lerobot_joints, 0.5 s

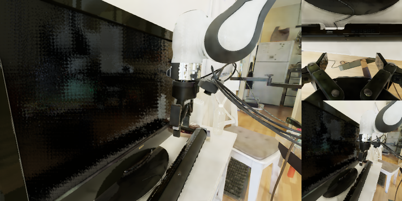R joints 6 17 -6 -134 1 151 17, 519 -4 219, 0 0 -100, -29 -96 0, 89. Camera 520 456 434, 21 -95 -25, -97 -22 2
{"j1.pos": 5.5, "j2.pos": 17.0, "j3.pos": -6.0, "j4.pos": -133.7, "j5.pos": 0.9, "j6.pos": 151.1, "j7.pos": 16.9, "grip.pos": 100}

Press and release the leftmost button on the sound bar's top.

{"done": true}
